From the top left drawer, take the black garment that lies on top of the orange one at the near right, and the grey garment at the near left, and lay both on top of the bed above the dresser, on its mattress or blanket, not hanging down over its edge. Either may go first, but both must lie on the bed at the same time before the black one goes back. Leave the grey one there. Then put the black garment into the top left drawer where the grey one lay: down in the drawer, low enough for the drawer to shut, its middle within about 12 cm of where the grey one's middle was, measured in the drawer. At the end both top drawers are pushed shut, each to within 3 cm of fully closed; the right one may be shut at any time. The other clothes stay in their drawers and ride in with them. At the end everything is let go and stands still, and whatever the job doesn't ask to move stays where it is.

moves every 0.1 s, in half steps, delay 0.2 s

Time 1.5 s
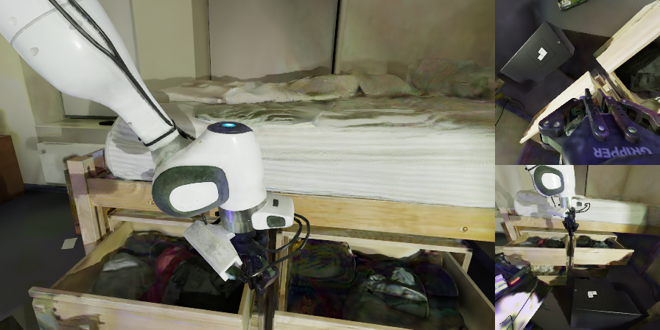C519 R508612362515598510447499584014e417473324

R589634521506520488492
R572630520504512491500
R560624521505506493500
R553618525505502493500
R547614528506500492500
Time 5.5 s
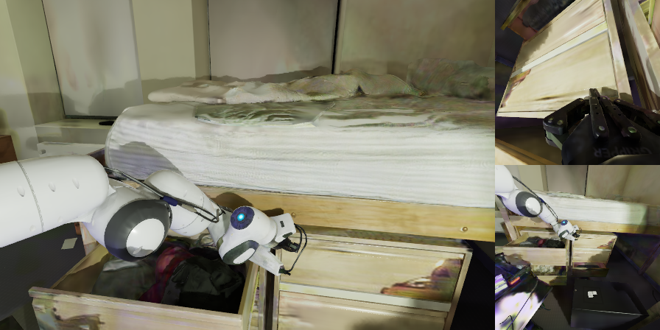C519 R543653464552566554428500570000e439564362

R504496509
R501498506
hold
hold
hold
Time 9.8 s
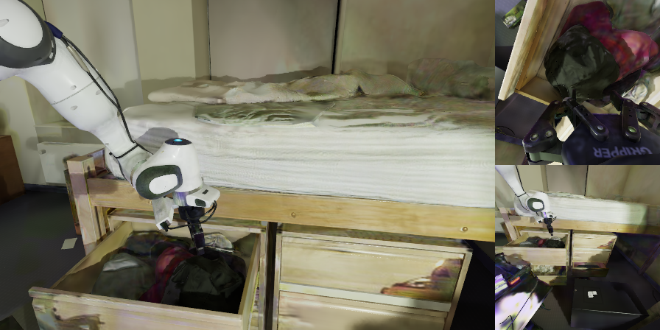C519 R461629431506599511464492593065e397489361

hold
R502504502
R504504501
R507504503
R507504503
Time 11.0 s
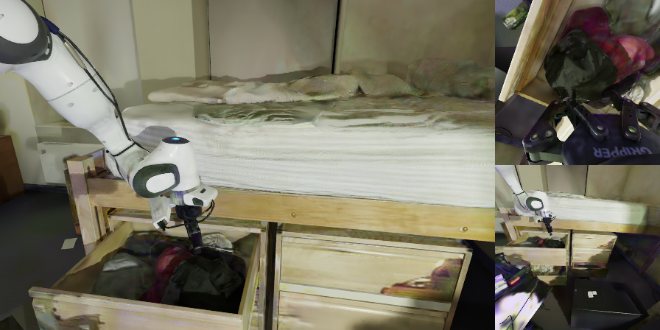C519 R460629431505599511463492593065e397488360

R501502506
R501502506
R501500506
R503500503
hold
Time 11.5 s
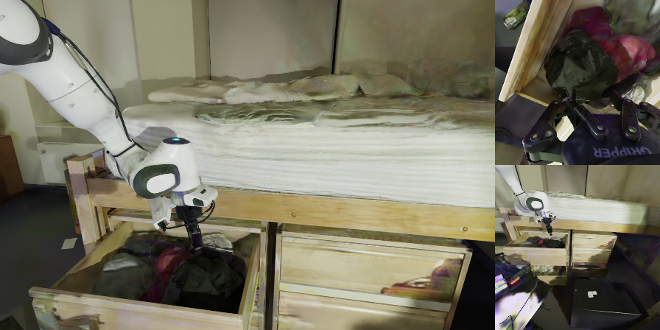C519 R460629431505599511463492592065e397489360

hold
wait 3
R501528506500502500500
R502556510500506500500
R505582515500508500500
R510598516500508500500
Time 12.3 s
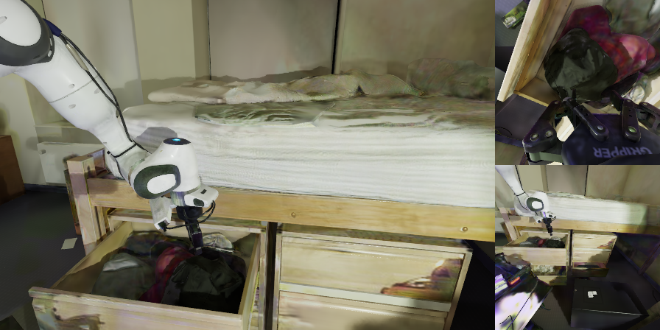C519 R460631431505599511463492593065e398491362

R512598518500508500500
R512594518500506500500
R512580516
R509568514
R507560511
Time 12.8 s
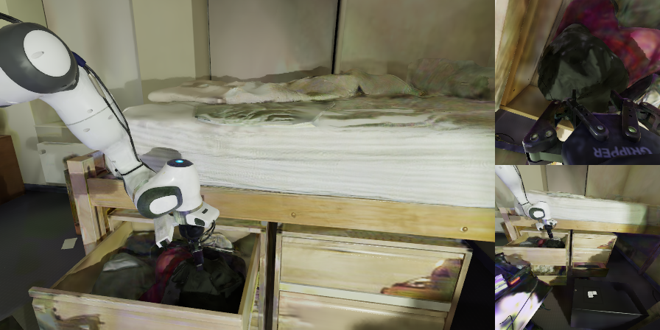C519 R461649433505599510468492594065e402501369

R504556509
R502560508
R497570505
R496562501
R493554497
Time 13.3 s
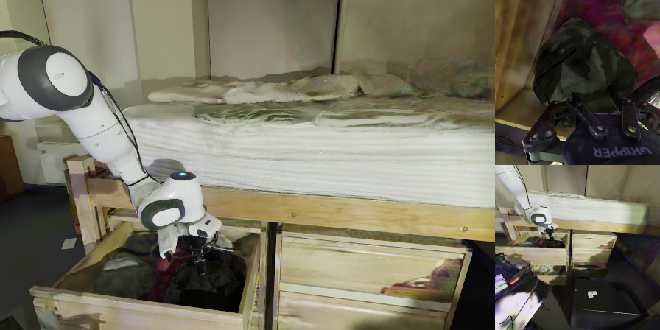C519 R462655434505599511468491594065e405506372

R492550492
R491548486
R490548484
R490548482
R490548482
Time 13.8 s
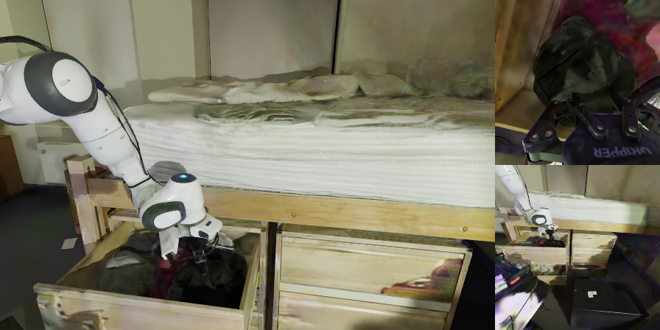C519 R463656437506599513468490594065e406508373

R490548482
R493526487
R497502495
R497482495496504501500
R496462493497508503500
R490462482495510503500
R482464473495510503500
R477486470495508503500
R476508468495506503500
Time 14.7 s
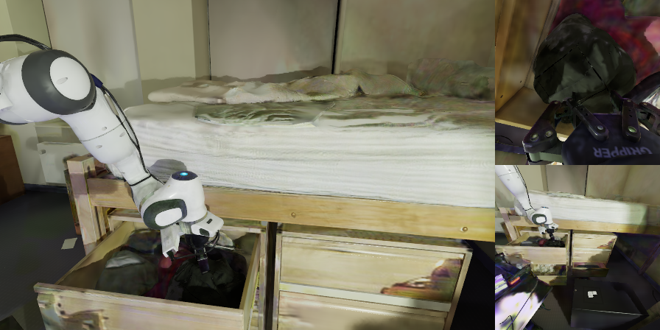C519 R464653437507599513470490595065e405508373

R479526472495506503500
R483538477497506503500
R486548483498506502500
R491554488
R496540493
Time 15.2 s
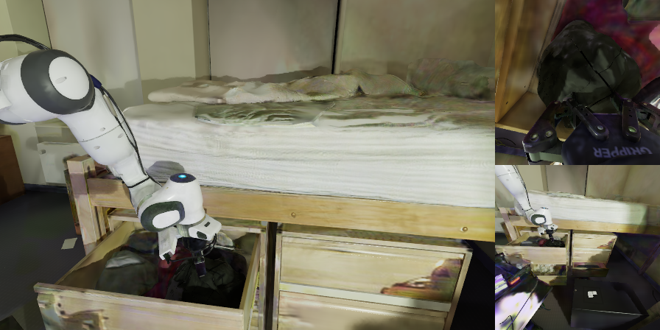C519 R461657434506599511472491596065e405508373

R496530493
R493524489
R493524487
R493524487
R493524487
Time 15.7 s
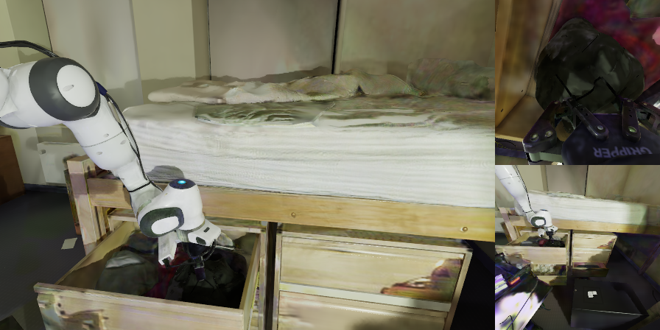C519 R462659435506599512474490596065e406510373

R493524487
R493524487
R493524487
R493524485496500501460
R493522485496500501460
R493524485496500501460
R493526479494500501460
R493526479494500501460
R493526479494500501460
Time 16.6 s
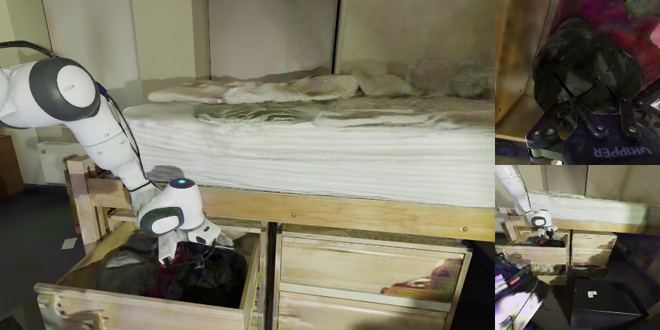C519 R462659436506599513473489596057e406510373

R493526479
R493526479
R493526479
R493526479
R493496479
R493466479
R493436479
R491410477494500501490
R484378475496492501490
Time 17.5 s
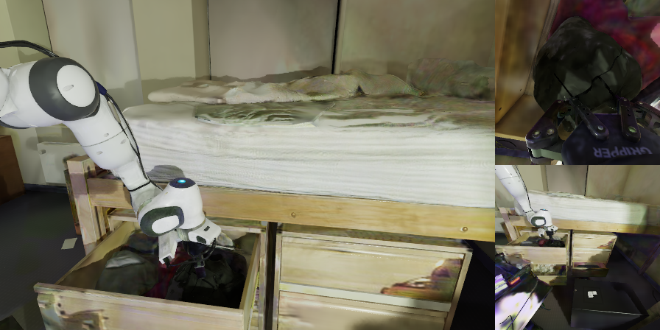C519 R463658436507599513473489596057e405508372

R477358470496486499490
R469342464497478497490
R462332457499470496490
R461372456498476498490
R460372452498474498490
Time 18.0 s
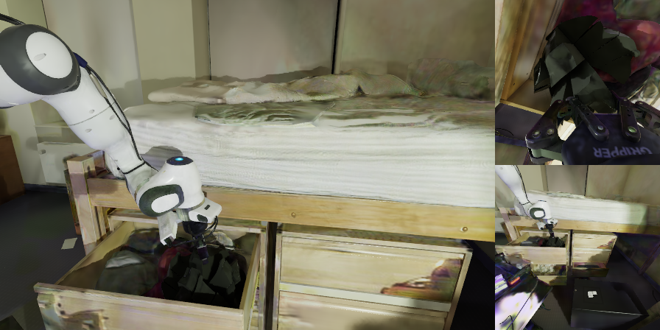C519 R463634437511598516463489592057e400495365

R462368449497470497490
R464352451499464494490
R460338452501462494490
R456332451503462495490
R454332449503462495490
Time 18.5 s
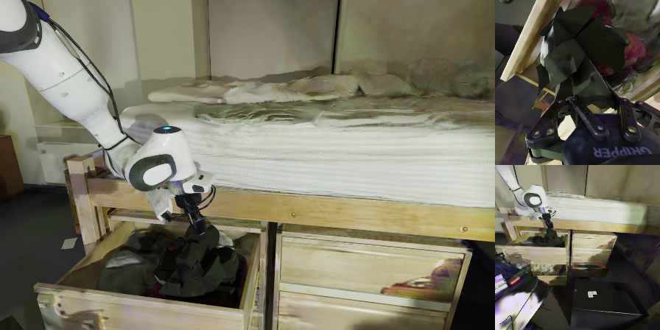C519 R462611435515597520445491583057e396480350

R456382452500472500490
R461430456499484504490
R467472462497492507490
R474496469495496503490
R480502474495496503490
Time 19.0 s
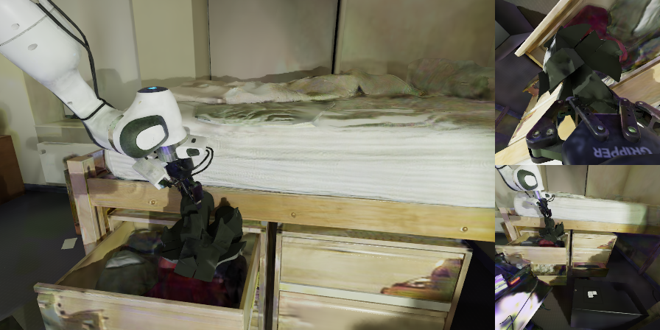C519 R459593432514596525435490575057e395470335

R483500477495498503490
R486496483
R491492488
R494490493
R498492498
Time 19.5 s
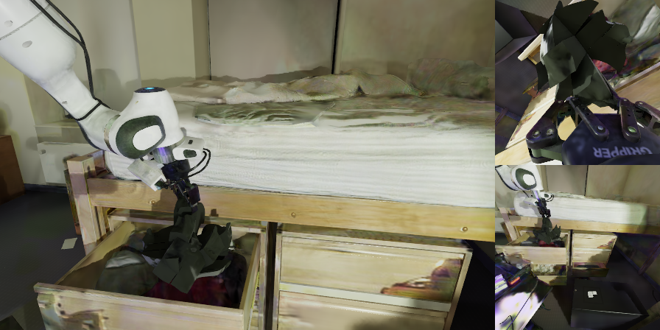C519 R457594429513597522433492574057e395469332

hold
hold
R500504502
R500506502
R502504502
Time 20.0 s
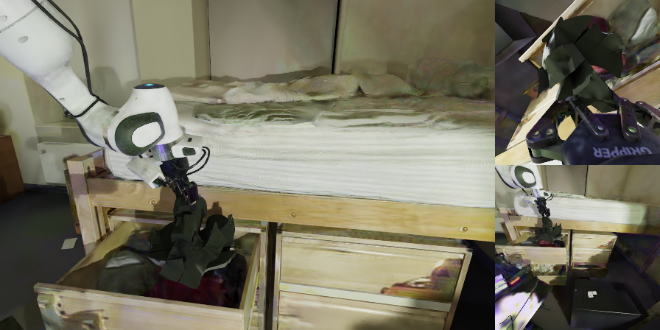C519 R456593428512597523434491575057e395469330

R503504503
R503502503
R503502503
R503502503
R503502503
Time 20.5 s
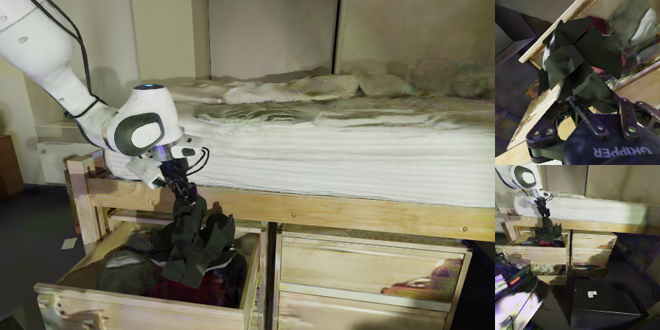C519 R456593428512597522434491575057e395469330

R503502503
R503502503
R503502503
R503500503
R503500505
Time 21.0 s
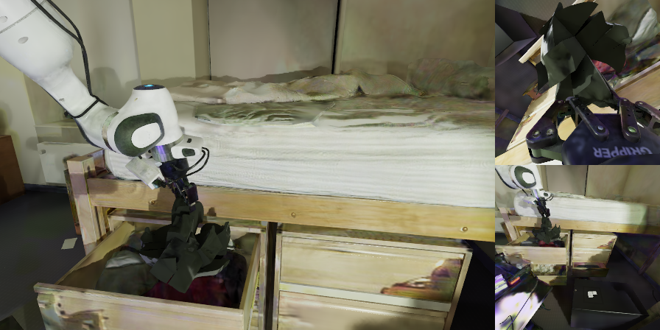C519 R456593428512597522434491575057e395469331

R503498505
R503498505
R503498503
hold
hold
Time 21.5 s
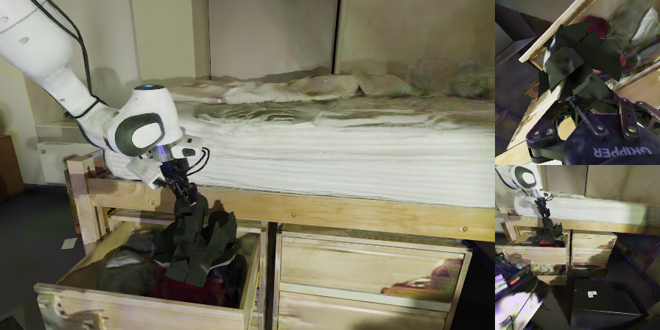C519 R456593428512597522434491575057e395469331

hold
hold
hold
hold
hold
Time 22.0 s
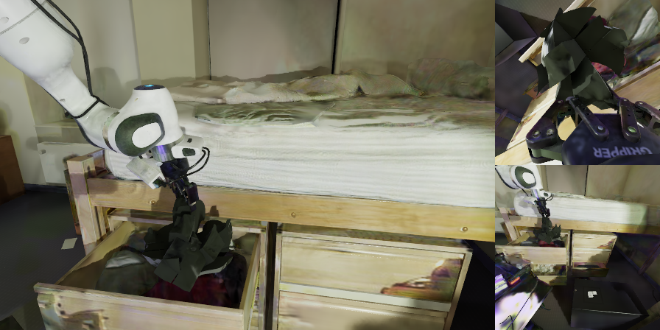C519 R456593429512597522434491575057e395469331

hold
hold
hold
hold
hold
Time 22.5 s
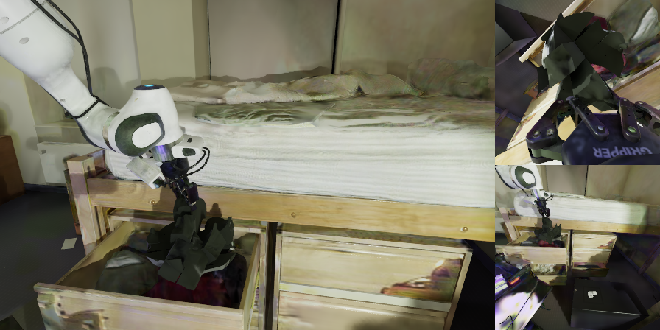C519 R457593429512597522434491575057e395469331

hold
hold
hold
hold
hold
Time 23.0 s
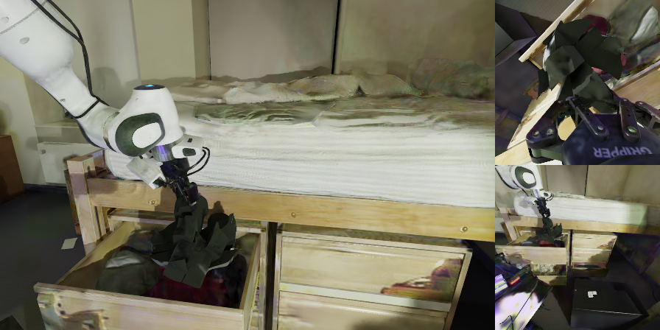C519 R457593429512597522434491575057e395469331

hold
hold
hold
hold
hold
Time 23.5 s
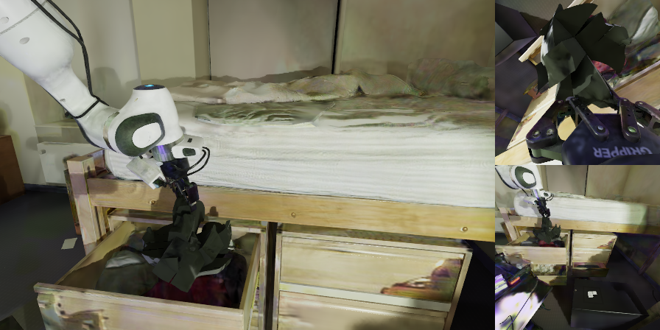C519 R457593429512597522434491575057e395469331

hold
hold
hold
hold
hold
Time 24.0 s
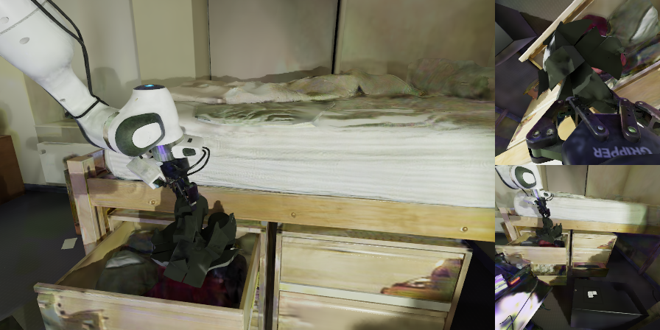C519 R457593429512597522434491575057e395469331

hold
hold
hold
hold
hold
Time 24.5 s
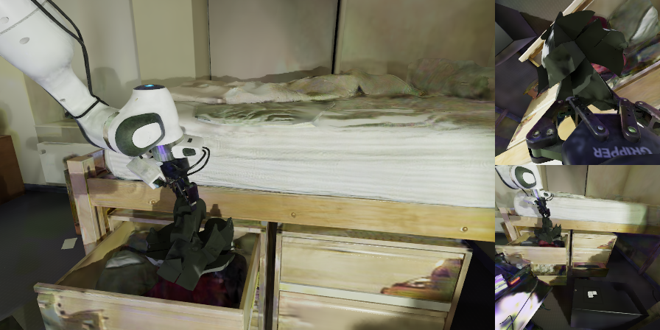C519 R457593429512597522434491575057e395468329

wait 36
R486456501502492498490
R472412504503484495490
R456370506505480493490
R445344500505478497490
R439334495506478499490
R441334491503478497490
R442338491503478497490
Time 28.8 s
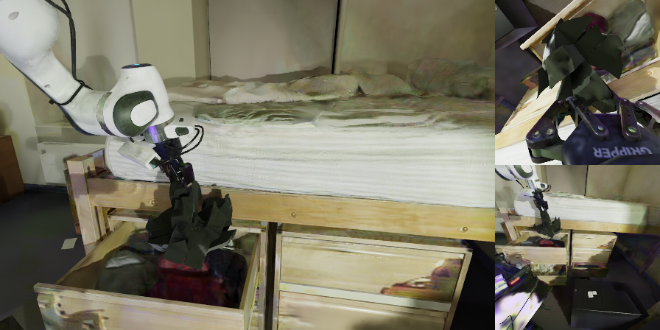C519 R451572431515595528423493564057e396466315

R445342494501478496490
R448346495501478494490
R452346497500478492490
R454348498500476490490
R454348498500474490490
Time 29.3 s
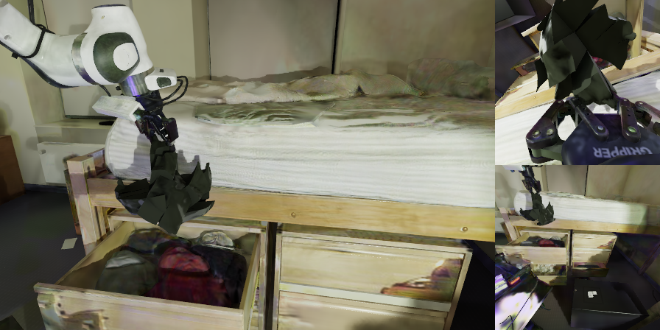C519 R441546432513593533416493553057e398464298

R455348500500474490490
R455350502500474490490
R455350508500474490490
R454352515498472490490
R451356528502474491490
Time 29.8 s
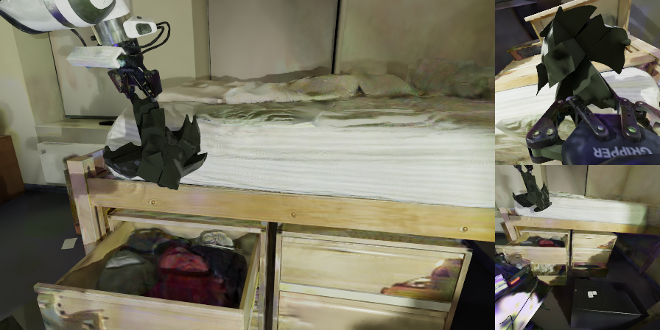C519 R432515433513591539408497538057e398465290

R448358541505478493490
R443364556509480494490
R441368567509482496490
R442380589511482495490
R444390607511482495490
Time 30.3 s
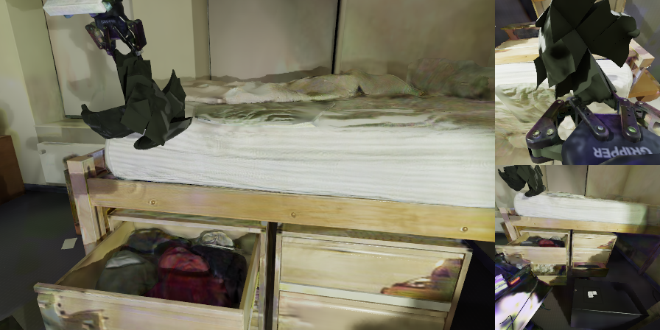C519 R423489439513587548404499526057e397465293

R456420615509484496490
R465444619507488496490
R476460620507492496490
R485474596506494499490
R492482598508494498490
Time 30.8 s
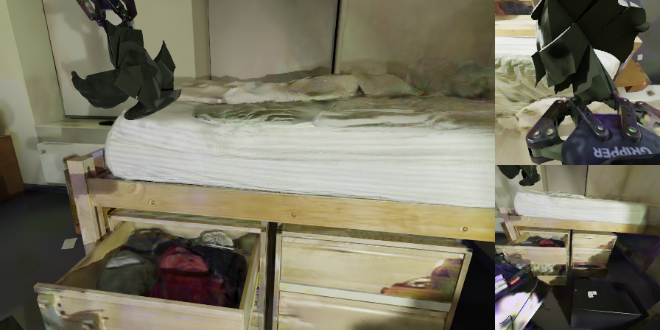C519 R416476453511583555402500520057e394464304

R495488604508494498490
R497492613510494498490
R497494595508496498490
R496498601509496496490
R497500605510496498490
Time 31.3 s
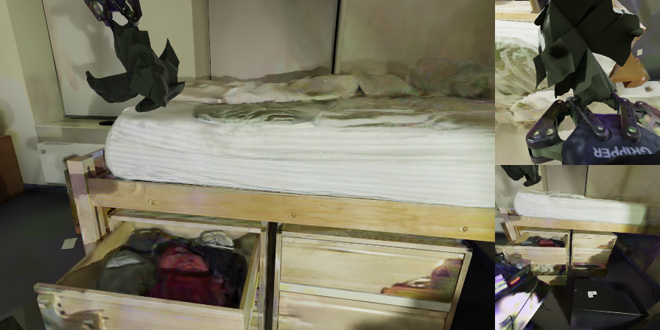C519 R415475468510580559402499518057e391465317

R499500615512494497490
R501500594509496496490
R504500600509496496490
R501500604509496496490
R501500615512494497490
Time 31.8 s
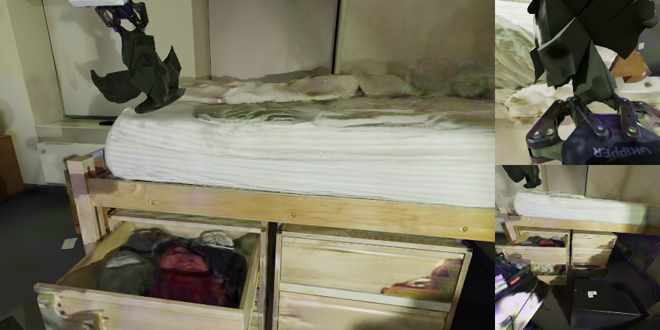C519 R415477482510577563401499517057e389468329

R501500596509496496490
R502512598509496496490
R498522601507496496490
R497524597507494496490
R499540595503494497490
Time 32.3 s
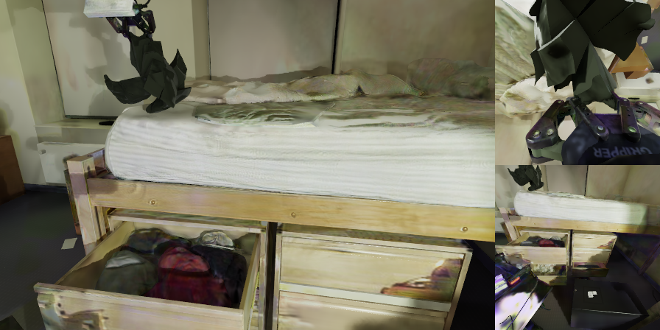C519 R416479496510574566401499516057e388474342

R500554592502496498490
R498542572
R496548564500496498490
R492554557
R490562545
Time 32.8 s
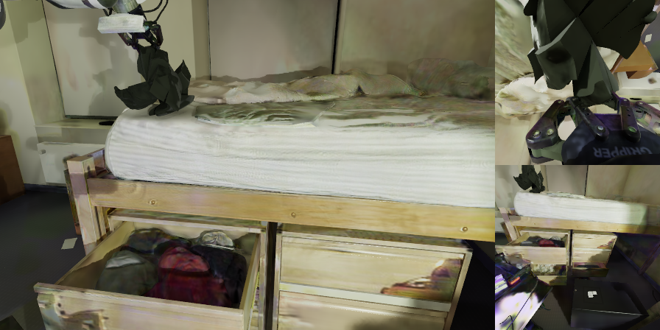C519 R418487507511574566401500517057e388481352

R489574533498494502490
R487574523495494503530
R485572516493494504530
R484572510491496506530
R486558509493496504523
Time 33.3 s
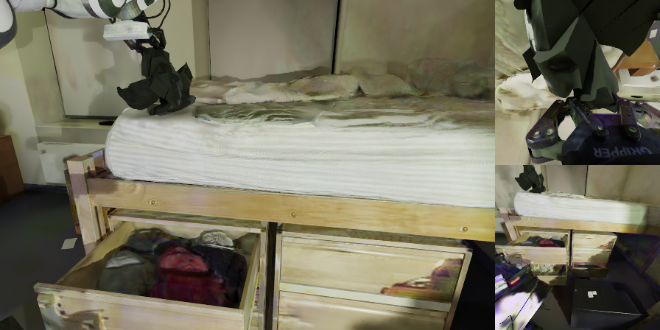C519 R419491512512573568401501516068e388483356

R485534507497496503515
R487522505498496502506
R489514505
R491510504
R495504503
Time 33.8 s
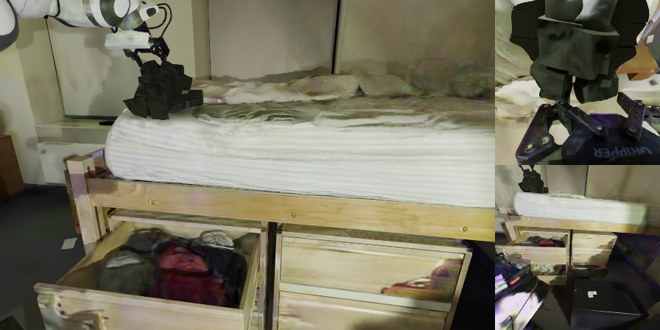C519 R417497512510575566401500515087e388484357

hold
hold
hold
hold
R495478477
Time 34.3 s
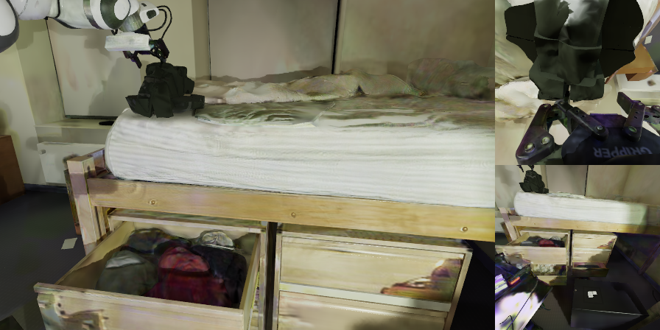C519 R417497513510574566401500514087e388484356

R491456453
R490434428
R490418410
R491400397
R492392391494502499500
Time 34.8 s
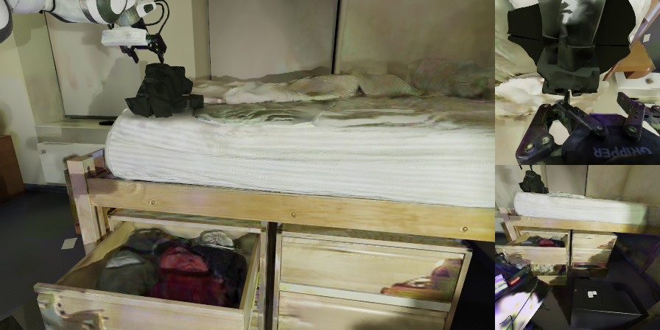C519 R415489509509572568401499513087e388481352

R497426413492502500500
R502462438492504500500
R508496463489506498500
R510516479489506498500
R511518483491506496500
